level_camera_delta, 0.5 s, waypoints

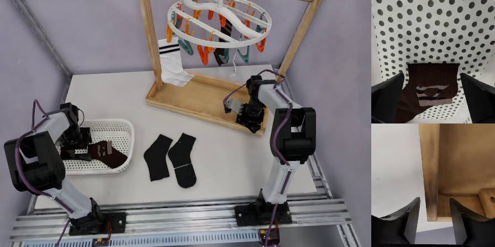R 281 835 495, -6 100 3, 32 -1 95, 45. L -436 859 398, -23 97 -6, -20 1 98, 85. Camera 888, -2 85 52, 100 2 0

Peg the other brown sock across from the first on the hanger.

R499517496498501500499 L501500501500500499501
